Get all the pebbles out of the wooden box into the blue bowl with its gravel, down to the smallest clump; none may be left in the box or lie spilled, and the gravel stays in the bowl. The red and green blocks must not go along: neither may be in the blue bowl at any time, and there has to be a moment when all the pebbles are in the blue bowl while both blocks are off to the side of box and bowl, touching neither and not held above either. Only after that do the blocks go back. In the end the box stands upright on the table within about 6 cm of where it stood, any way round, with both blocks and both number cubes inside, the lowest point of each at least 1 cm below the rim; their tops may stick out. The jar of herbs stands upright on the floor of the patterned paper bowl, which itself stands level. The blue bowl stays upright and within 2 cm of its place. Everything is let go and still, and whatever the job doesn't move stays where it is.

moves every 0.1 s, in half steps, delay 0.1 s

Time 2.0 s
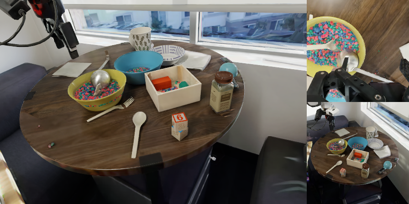C538 R435560385496599512432489572088e351455303

R599492471494508498500
R581494475494506498500
R585496476494506498500
R589496474494508498500
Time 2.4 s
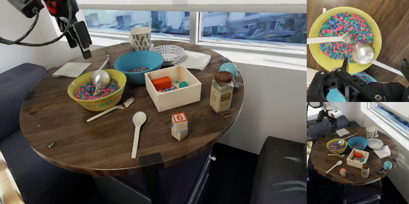C538 R446560382498599511436490576088e356455307

R601496472494508498500
R609496469494510498500
R613498470494510498500
R616498469494510498500
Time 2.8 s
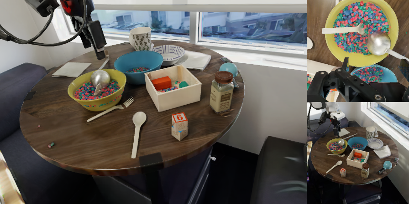C538 R458559378499599511442491581088e362455311

R590498477494506498500
R590498477494506498500
R593498476494508498500
R601496472494510498500
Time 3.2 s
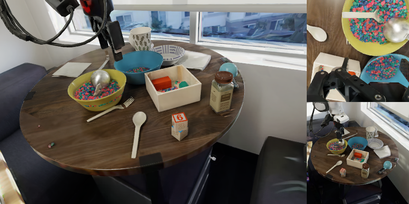C538 R470560375501600510446492584088e369455316

R584496477494506498500
R587496477494508498500
R590496477496508499500
R601496472496510499500
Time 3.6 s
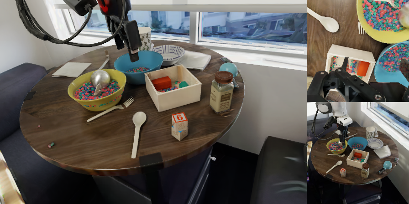C538 R482560372503600508451494587088e375457320

R583496476496508499500
R584496477496508502500
R586496478496510502500
R597494477499512502500
